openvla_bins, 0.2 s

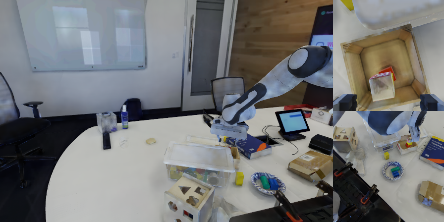R 357 178 1107, 0 95 30, -90 -13 42, 72. Camera 660, 2 -94 -35

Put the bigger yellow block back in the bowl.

130 133 102 128 170 145 230
